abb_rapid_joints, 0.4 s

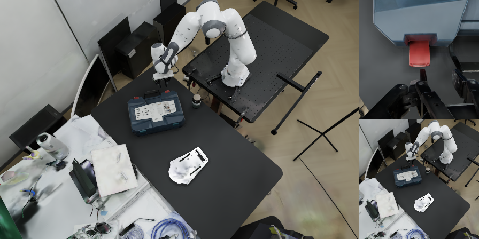R joints -33 30 -11 -128 37 149 46, 377 -347 105, 11 20 -97, 84 -54 -1, 36. Camera 1028 431 1520, -33 -31 -89, -68 73 0
MoveAbsJ [-33.3,29.9,-11.2,-127.6,37.2,149.0,45.9], vmax, fine, tool0;
g_MoveTo 36.0;

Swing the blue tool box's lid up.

MoveAbsJ [-37.9,30.1,-8.4,-123.9,40.6,142.3,42.2], vmax, fine, tool0;
g_MoveTo 54.3;
